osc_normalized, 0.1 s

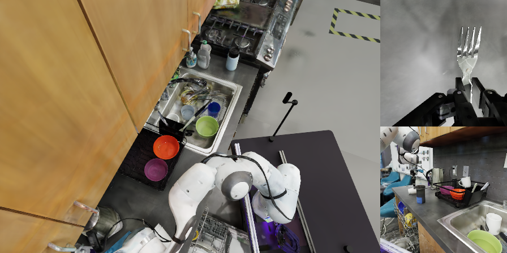R -199 652 193, -2 -1 -100, 58 -82 0, 17. Camera -182 421 1445, 45 -4 -89, -10 -99 0

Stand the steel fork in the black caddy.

[0.002, 0.001, 0.002, 0.000, 0.000, 0.000, 1.00]
